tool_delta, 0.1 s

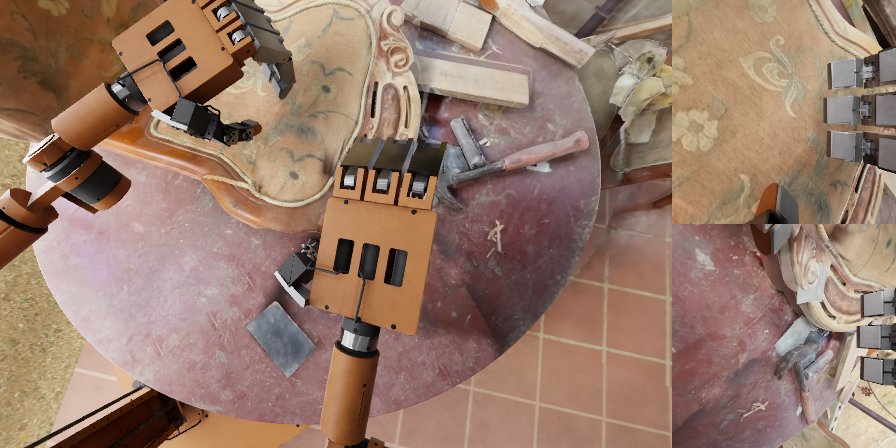R 49 436 96, 17 98 8, -87 19 -45, 96, tips -131 -38 143, -203 -147 122, -179 -177 121, -153 -203 107. L -133 451 305, 7 100 4, 21 -6 98, 61, tips -132 57 131, -154 125 129, -129 152 129, -104 177 117. Camera 565, 1 98 21, 100 -1 0

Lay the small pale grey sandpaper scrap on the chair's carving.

R507502496498498499499t500499499i501500500r501500500 L502502501500500500499t501501500i500500500m501499500r500500500
